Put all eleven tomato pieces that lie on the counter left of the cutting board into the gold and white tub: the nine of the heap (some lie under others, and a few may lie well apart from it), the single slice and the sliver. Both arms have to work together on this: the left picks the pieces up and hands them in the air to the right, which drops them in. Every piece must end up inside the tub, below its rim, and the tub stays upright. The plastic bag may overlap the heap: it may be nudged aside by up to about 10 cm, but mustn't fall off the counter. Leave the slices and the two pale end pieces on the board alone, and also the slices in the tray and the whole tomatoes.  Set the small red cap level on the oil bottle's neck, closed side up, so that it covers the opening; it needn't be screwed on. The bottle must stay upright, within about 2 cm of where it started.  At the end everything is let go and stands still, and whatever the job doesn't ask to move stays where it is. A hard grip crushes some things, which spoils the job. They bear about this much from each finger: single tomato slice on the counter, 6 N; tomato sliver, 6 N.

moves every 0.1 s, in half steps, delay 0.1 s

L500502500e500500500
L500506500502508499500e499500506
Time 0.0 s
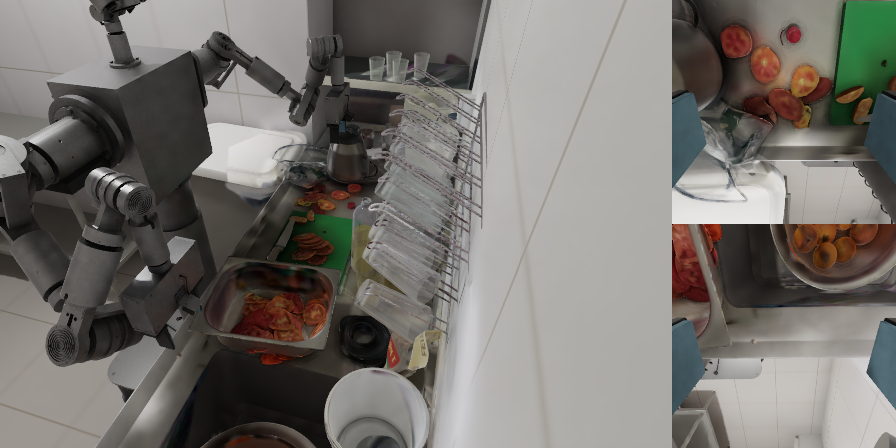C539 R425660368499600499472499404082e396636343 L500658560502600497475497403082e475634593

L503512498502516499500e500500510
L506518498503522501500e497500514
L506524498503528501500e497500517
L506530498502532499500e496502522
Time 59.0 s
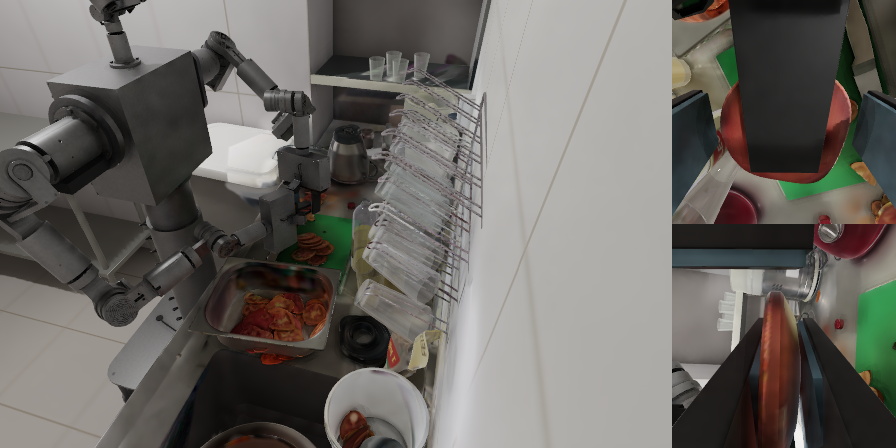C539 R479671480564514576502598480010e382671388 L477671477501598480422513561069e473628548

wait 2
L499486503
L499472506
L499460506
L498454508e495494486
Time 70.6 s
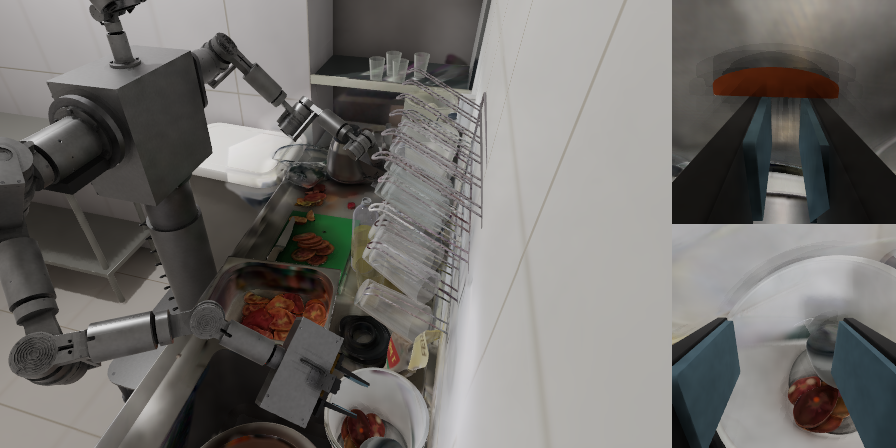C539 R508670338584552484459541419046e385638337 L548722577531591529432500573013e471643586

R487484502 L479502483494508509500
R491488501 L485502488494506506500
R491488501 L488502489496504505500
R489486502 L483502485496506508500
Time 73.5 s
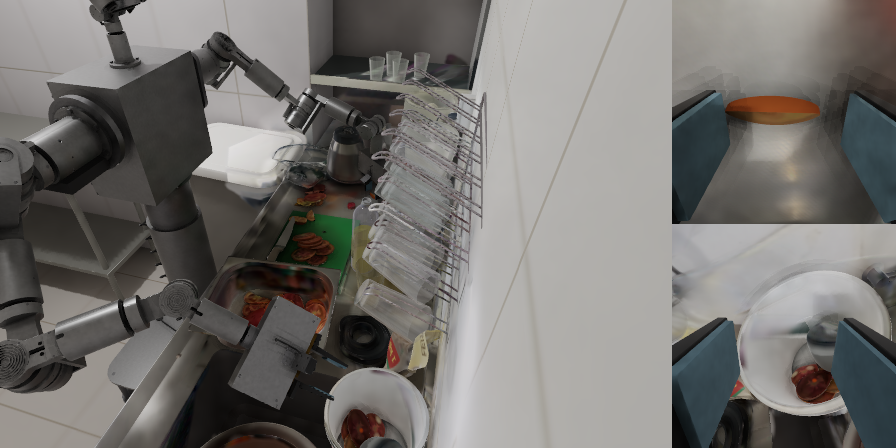C539 R498659339584553485459541418046e379637333 L534721567501600501448499586057e475636587

L499504498
L499504498
L500504500
L500504500
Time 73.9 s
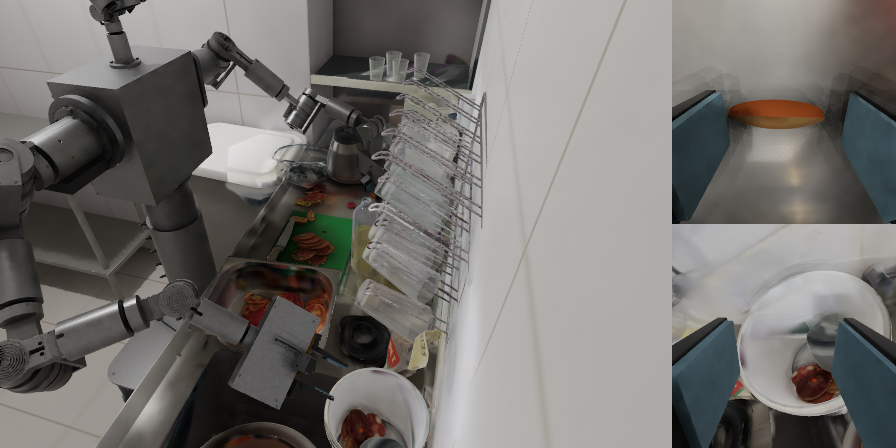C539 R498659339584553485459541418046e379637333 L534722566501600501448500586057e475636586

L500504500
L500504500
L500504500
L500504500
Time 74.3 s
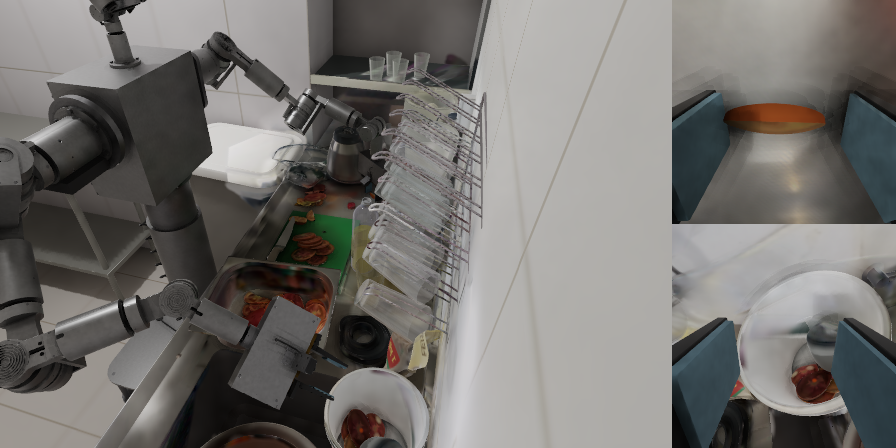C539 R498659339584553485459541418046e379637333 L534723566500600501448500586057e475637586

L500506500
L500506500
L500504500
L500502500
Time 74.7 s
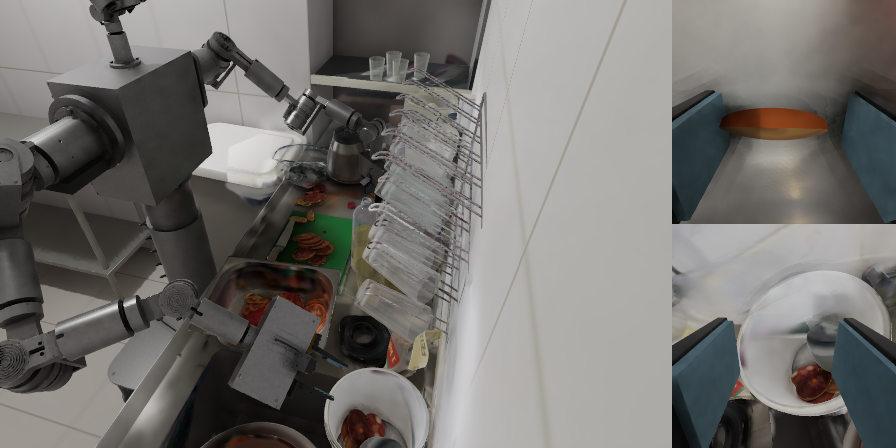C539 R498659339584553485459541418046e379637333 L534724566500600501449500586057e475637585

hold
hold
hold
hold
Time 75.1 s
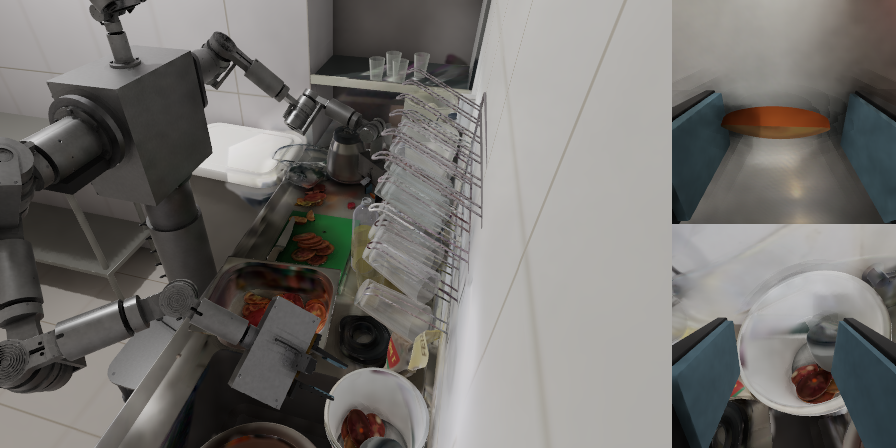C539 R498659339584553485459541418046e379637333 L534724566500600501449500586057e475636585

L500500500499500503486
L500500500499500503486
L499500498500500500494
hold
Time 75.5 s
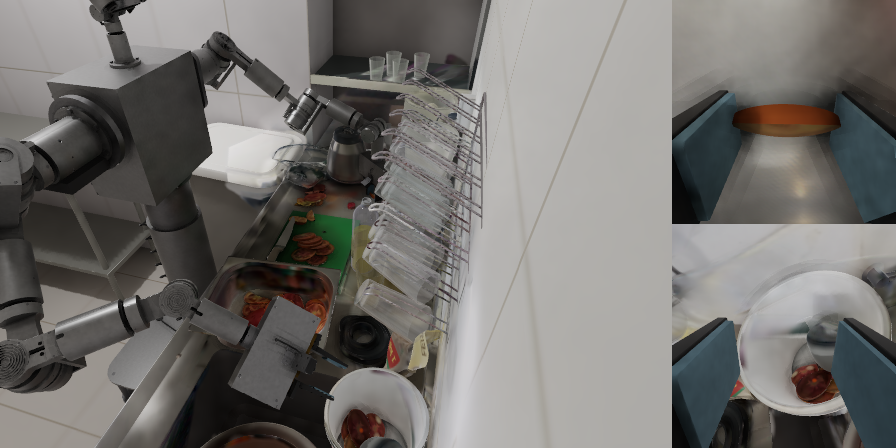C539 R498659339584553485459541418046e379637333 L534724566500600500449500586045e476635584

hold
hold
hold
hold
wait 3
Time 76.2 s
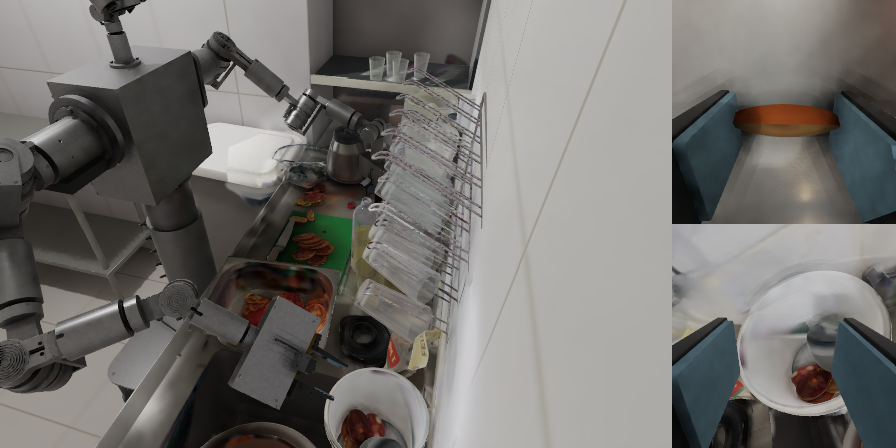C539 R498659339584553485459541418046e379637333 L534724565500600499449501586044e475636584

L500488500
L500476500
L503456501
L501440502
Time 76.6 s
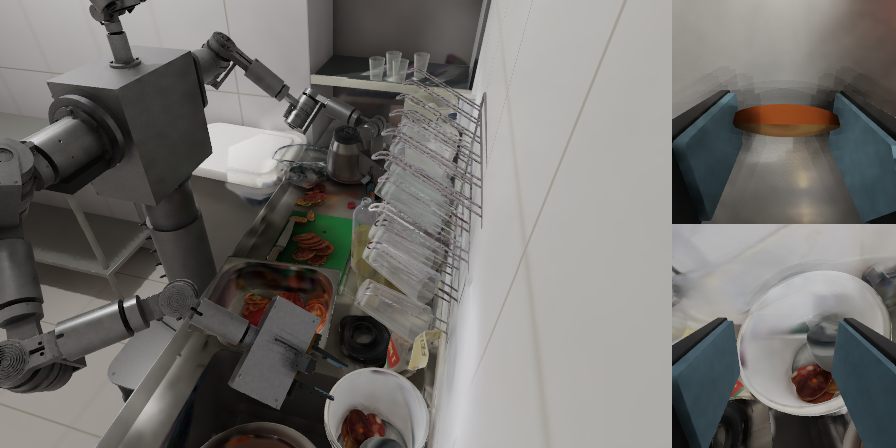C539 R498659339584553485459541418046e379637333 L534720565500600500449500586044e475636586

L503466501
L503494501
hold
hold
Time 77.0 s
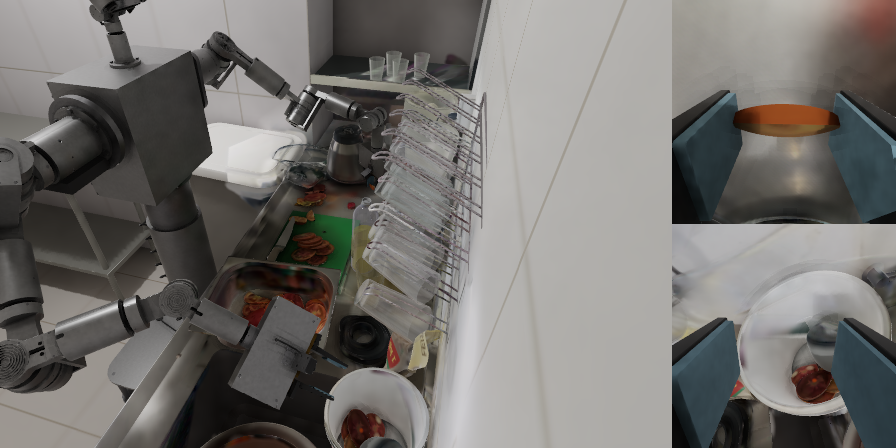C539 R498659339584553485459541418046e379637333 L534714566500600500449499586044e476635589

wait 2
R508508519503498498500e504506507
R524528575511490495500e516522520
R536552650524480493500e528542541
R534570718538472491500e533560562
R519572774547464490500e533570581
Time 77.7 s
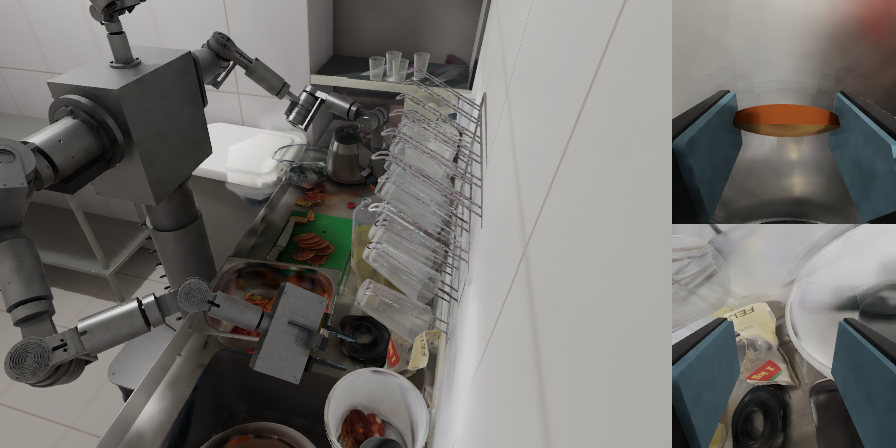C539 R504666363587549501470555422046e383643340 L534714566500600501449499586044e476635589

R491562812556458494500e529576596
R456542831561456497500e521574609
R425516826560456500500e511568616
R402490795558456504500e502556610
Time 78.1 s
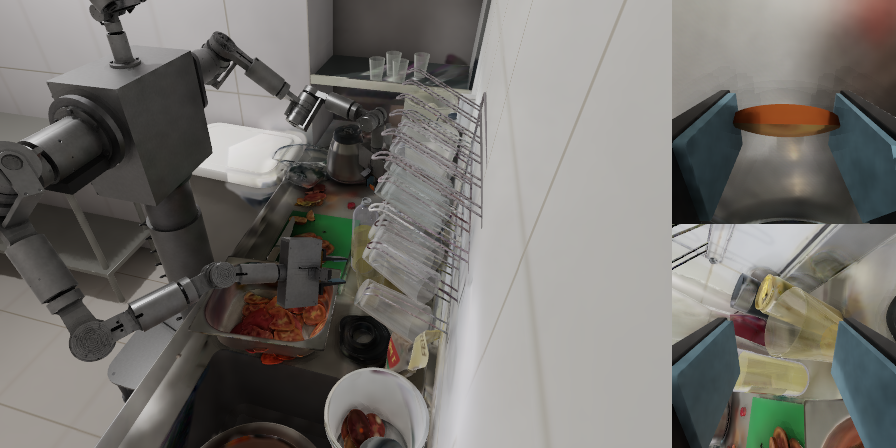C539 R500676431582534547495585447046e388658360 L534714566500600501449499586044e476635589

R397470744551462504500e496542597
R411466679539470505500e493530575
R444476603522482504500e495516547
R480490535507494500500e500506517
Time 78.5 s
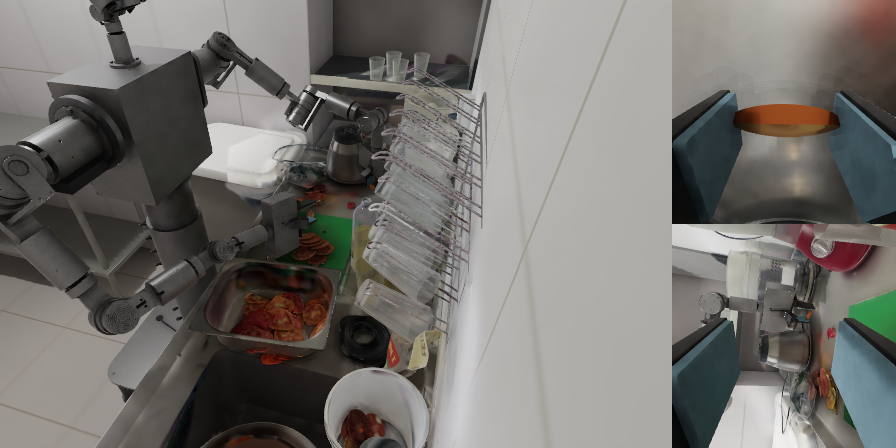C539 R480671478565515575503598479046e388667379 L534714566500600501449499586044e476635589

R497498507
hold
hold
hold
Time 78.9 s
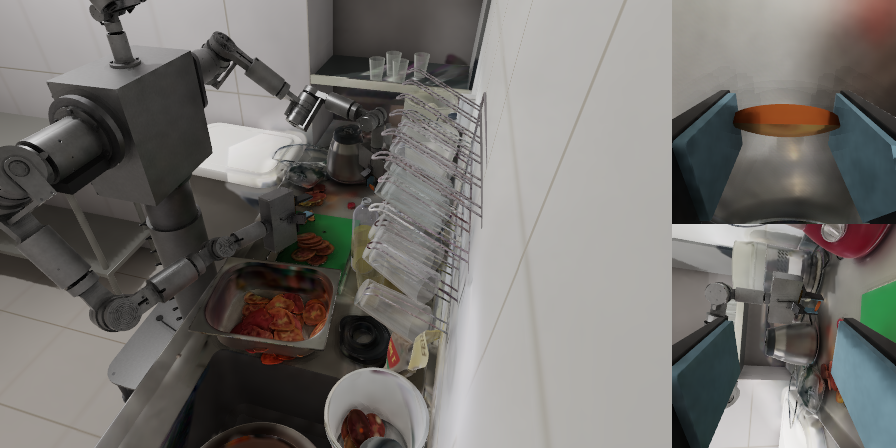C539 R479670481564513576503598481046e387667381 L534714566500600500449499586044e476635588

L500498493e499502498
L493496476e500504493
L488490453497496499500e498506487
L481484433496494501500e499506477
L475480416497494502500e499506467
L467474401495494503500e499506460
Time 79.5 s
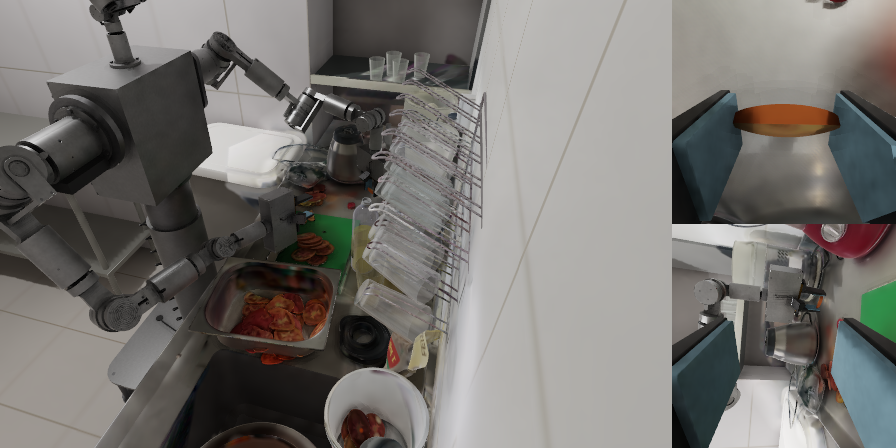C539 R479670481564513576503598481046e387667381 L531712554499600498445502584044e475636585

L458466391494492502500e496508459
L450460387496490501500e495510457
L444454386494492502500e494508451
L440450386493490500500e492508450
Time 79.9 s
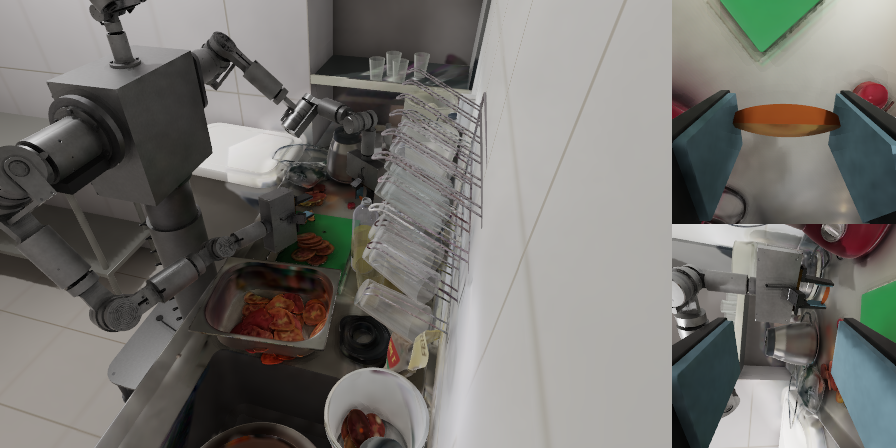C539 R479670481564513576503598481046e387667381 L521704530498600494439504579044e475637575

L433446391494488499500e490506449
L429444398493490500500e489504447
L430442407492490498500e488504450
L431442416492488498500e486502451
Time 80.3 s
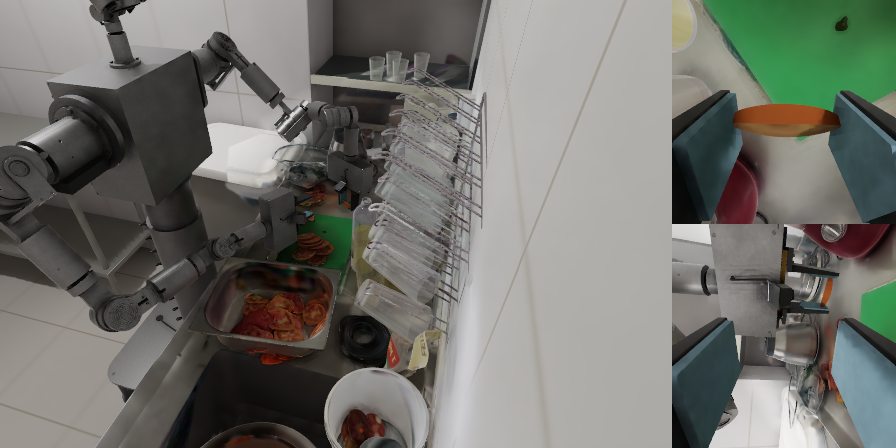C539 R479670481564513576503598481046e387667381 L506691507498599489432507573044e473639564

L434444427493488500500e488500453
L437446439494490499500e487498456
L444450449493490497500e487498463
L453458459492492498500e489500469
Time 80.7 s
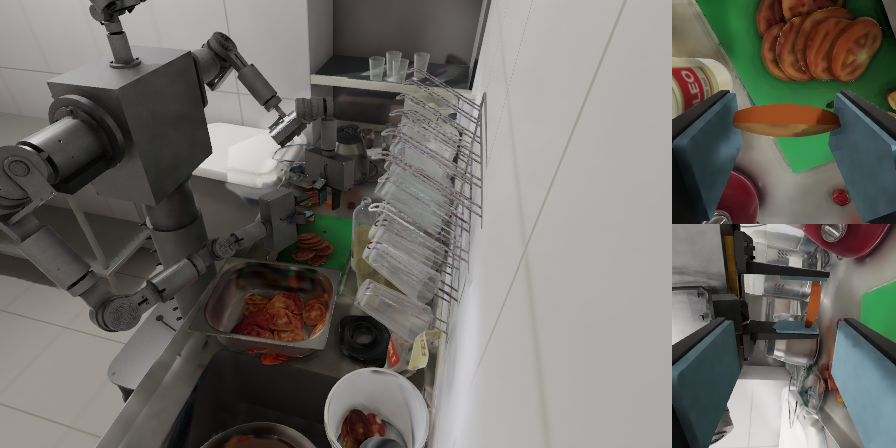C539 R479670481564513576503598481046e387667381 L491680492500599484425511566044e470639554

L461466471494494499500e490500475
L471476479497494499500e492498481
L485486488e496498491
L495494496e499500498
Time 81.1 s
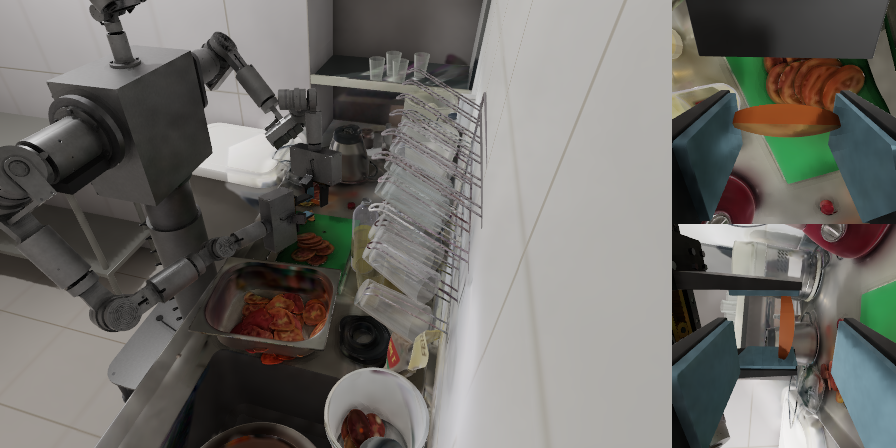C539 R479670481564513576503598481046e387667381 L484673486502598481422513562044e468638549

hold
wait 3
L487496480e494498485
L462488444e483488454
L459486439e480484449
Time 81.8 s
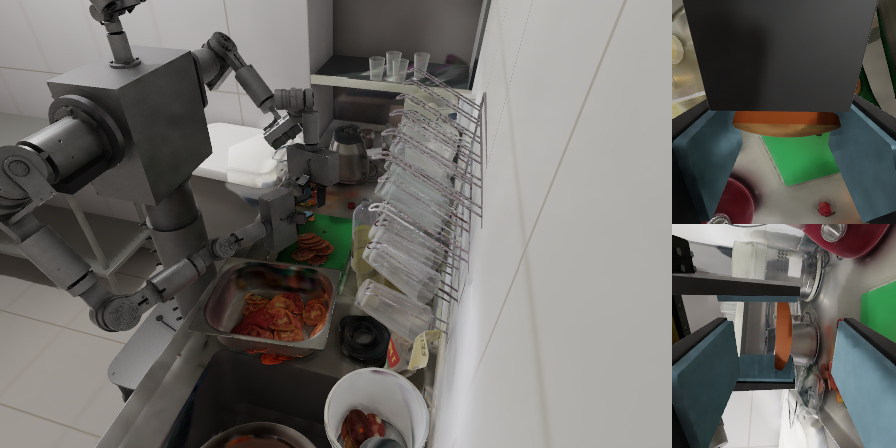C539 R479670481564513576503598481046e387667381 L481672483501598481422513561044e467638547

L480492470e490494475
L496496493
hold
hold
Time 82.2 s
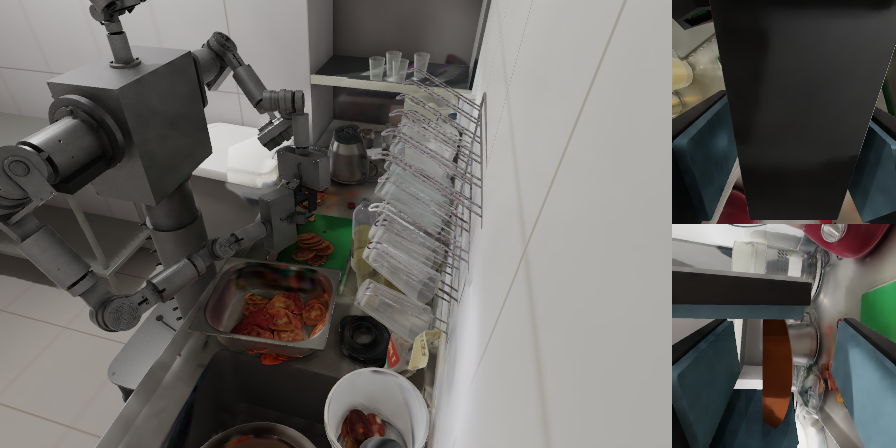C539 R479670481564513576503598481046e387667381 L477670476501598481423513562044e465636540

hold
R500500500500500500462
R500500500500500500462
R500500500501500502478
hold
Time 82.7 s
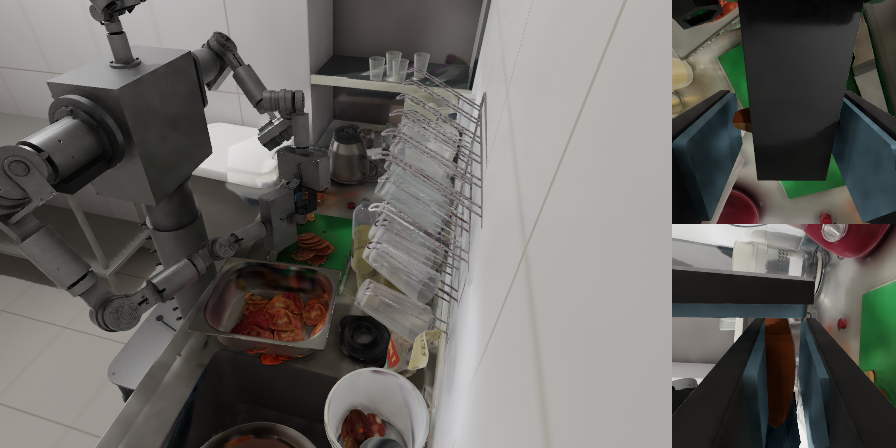C539 R479670481563513576503598481012e387667381 L477670476501598481423513562044e465636540

hold
hold
hold
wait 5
L500500500498500501516
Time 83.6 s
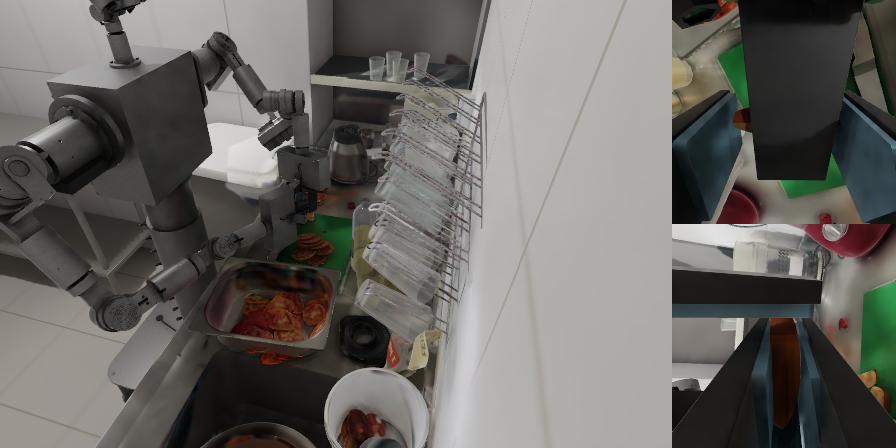C539 R479670481563513576502598482009e388667381 L477671476501598481423513562044e465636540

L500502500498500501516
L500502500500500500505
hold
hold
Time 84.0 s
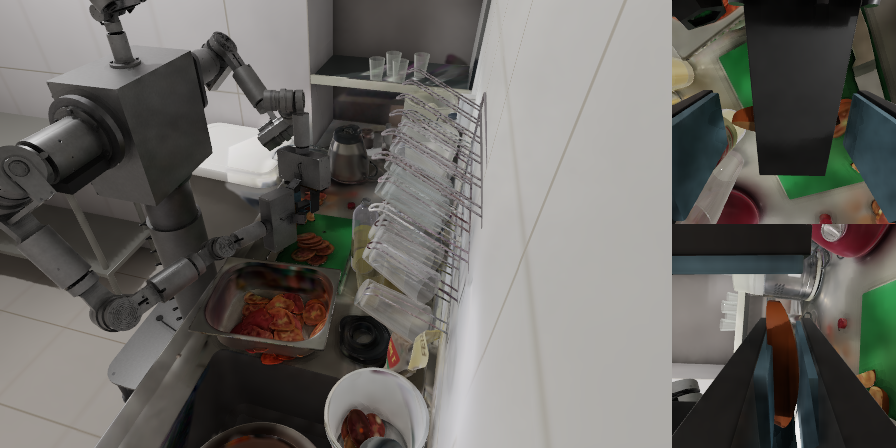C539 R479670481563513576502598482008e388667381 L477670476501598480422514562060e465635540

hold
L499486503
L499472506
L499460506
L500452507e527458511
L501472504e523468513
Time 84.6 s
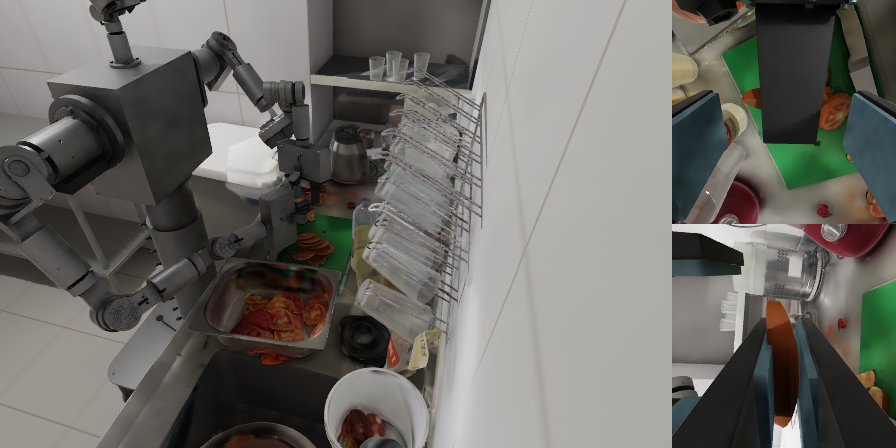C539 R479670481563513576502598482008e388667381 L476664478501598480422513561060e466633540

L505494504
hold
hold
R513506472498506501500e494500492
R552516398497524507500e483500468
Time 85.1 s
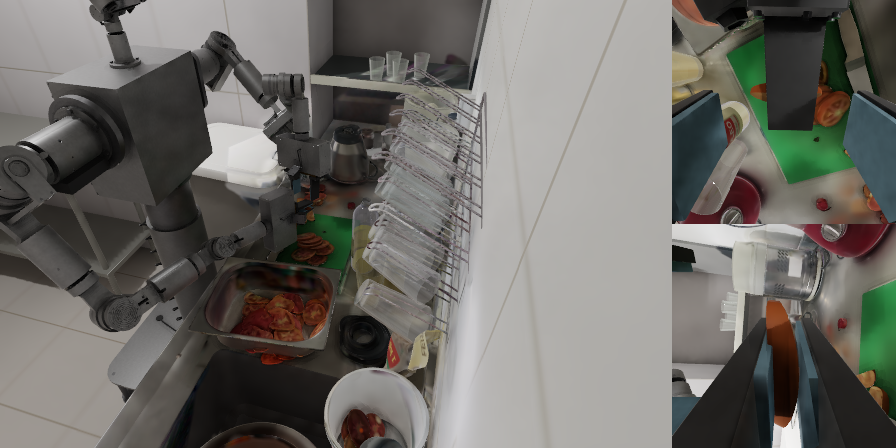C539 R480670479564513576502598481008e387667379 L477661478502598480422514561060e469629541

R589522300496546512500e468498442
R599522211495564513500e452494419
R584508149495576511500e440488408
R538500291498544504500e463492448
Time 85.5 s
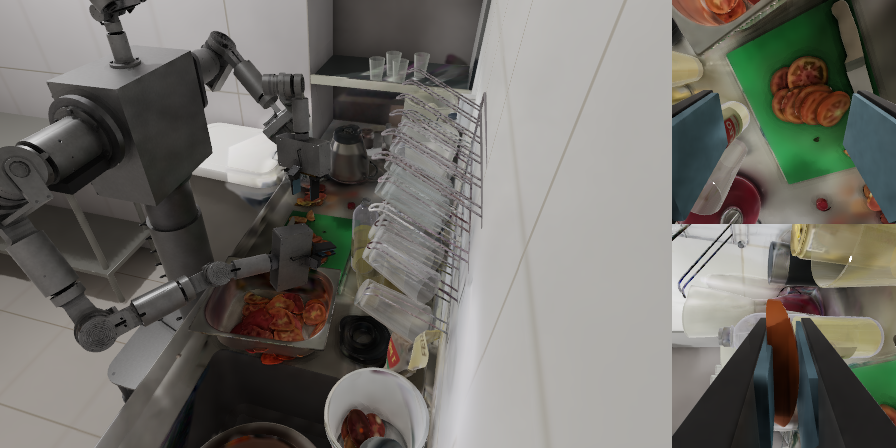C539 R496674440583521551488597480008e381667369 L477661478502598480422514561060e469629541

R514486281498546501500e461488449
R502462168498570501500e441478427
R493472290497544499500e464484454
R478464324498536497500e468484464
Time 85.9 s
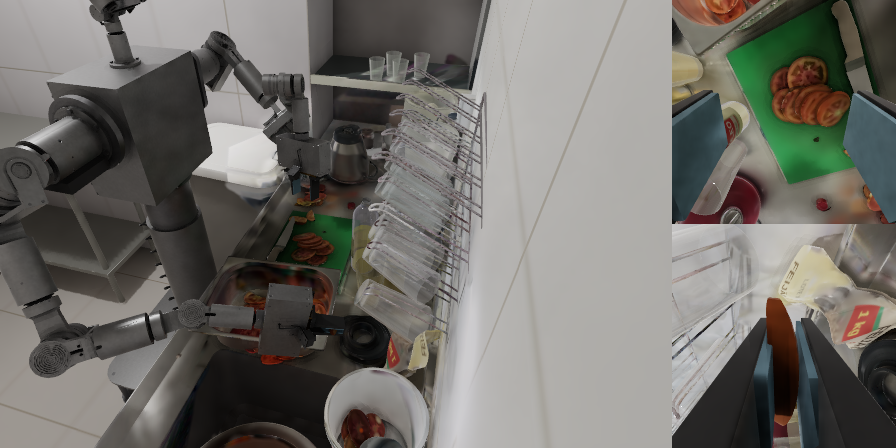C539 R501670373597523506477597488008e369663354 L477661478502598480422514561060e469629541

R463448284498546494500e459480458
R465456345497534495500e470484470
R486484447499510498500e489494488
R499498491
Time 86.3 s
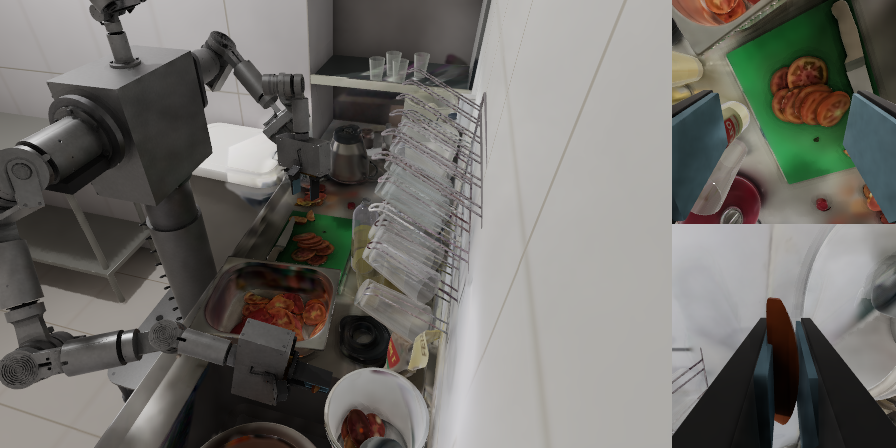C539 R495662340596520481478597492008e363660347 L477661478502598480422514561060e469629541

R500502500
hold
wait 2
L506508508e500510507
L517530529496500505500e497536528
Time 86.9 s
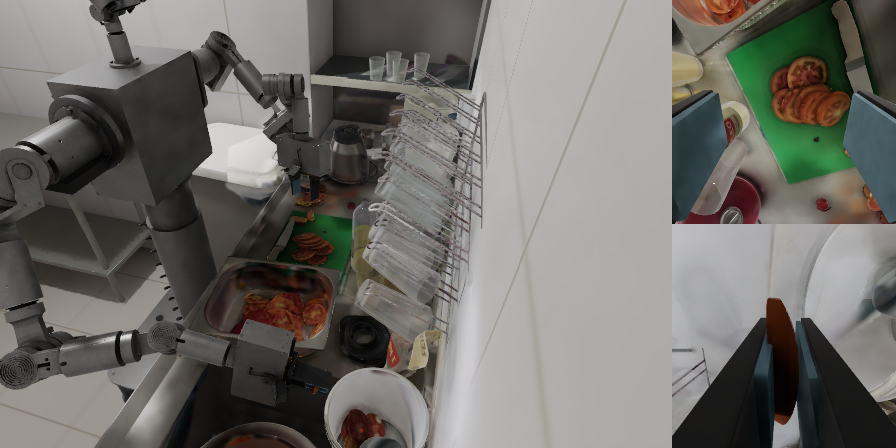C539 R495662340596520482479597493008e363660347 L477662479502598480422514562060e468631543

L531560561495498511500e492568556
L542588597496494512500e483592582
L542610633497490509500e467606604
L537624668500488507500e447610622
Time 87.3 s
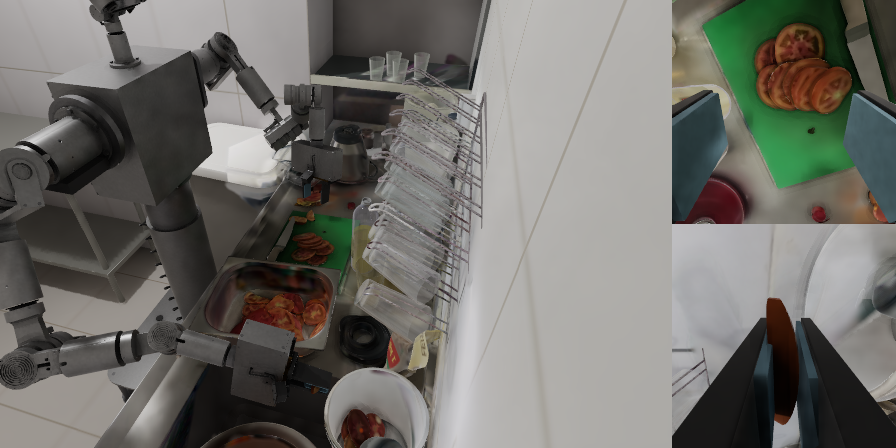C539 R495662340596520482478597493008e363660347 L483673490496597477421511560060e467642552

L524628701508488504500e430600632
L507620722516488502500e418582635
L489600730521490498500e411562630
L477574720524492496500e411542618
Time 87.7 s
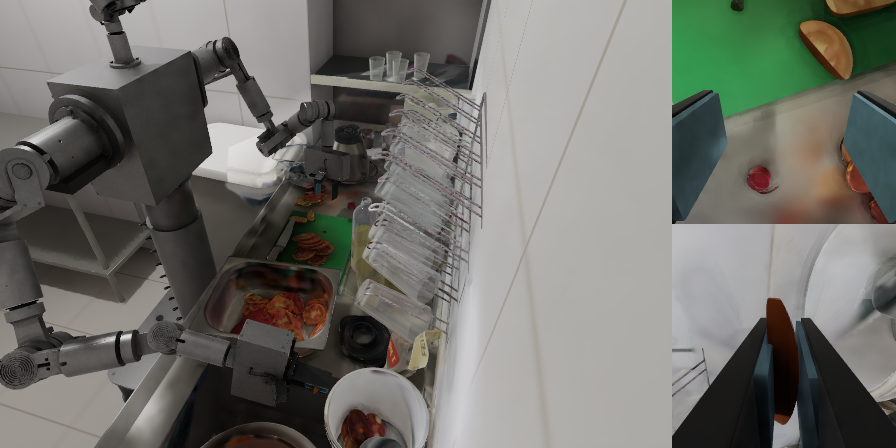C539 R495662340596520482478597493008e363660347 L489702539497598483416507554060e451664583

L473548692524496496500e425522599
L473526646519498497500e441510574
L481512586512500497500e464504543
L492504532e487500516
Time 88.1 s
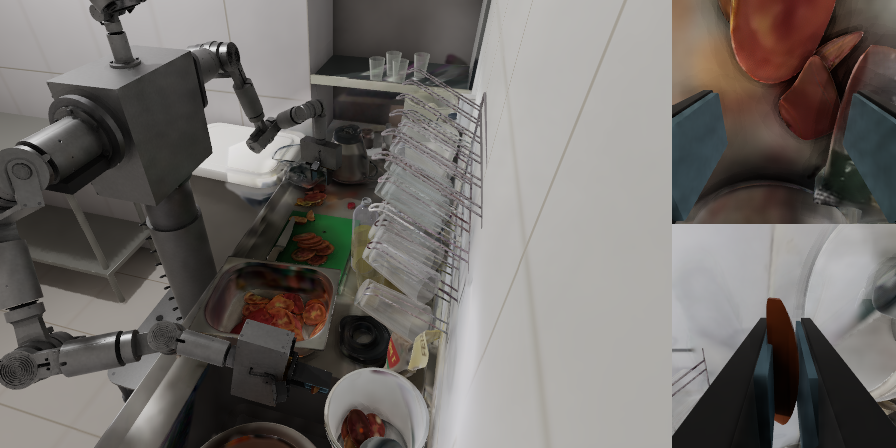C539 R495662340596520482478597493008e363660347 L484711576500600498415501552060e436669602

L499500506
hold
hold
hold
R511506498 L500502500500500500460
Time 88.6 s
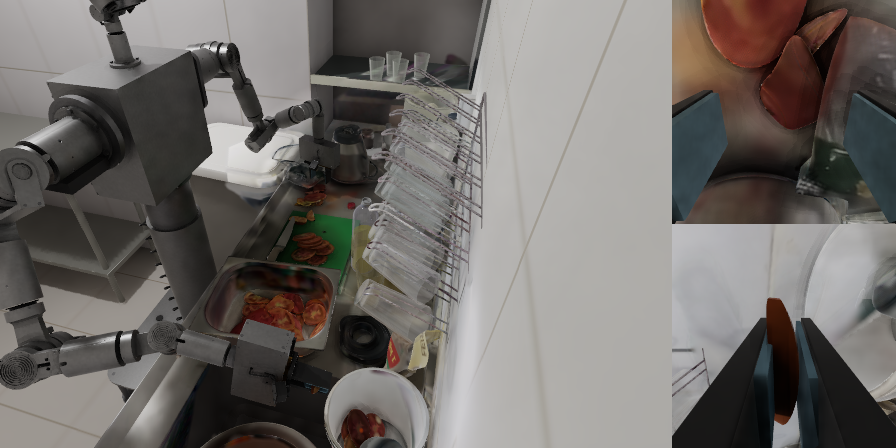C539 R495662340596520482478597493008e363660347 L483711578500600500415500553060e435670604

R519512497 L500504500501500502460
R522512497 L500504500501500502463
R523514494 L500506500498500501480
R515510497 L500504500500500500493
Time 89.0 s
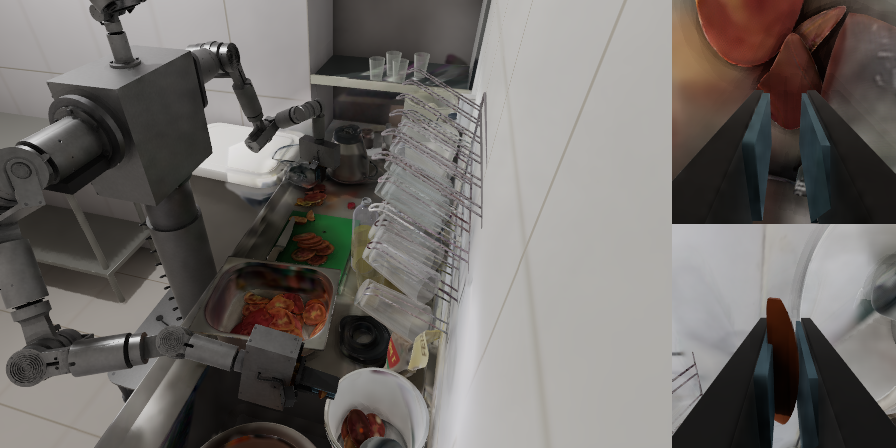C539 R499665339596520482478597493008e366661349 L483712578500600500415500553010e435670604

R516510499 L500502500e494506487
R519512497 L499504498e493508486
R519512497 L499504498
R519510497 L500504500
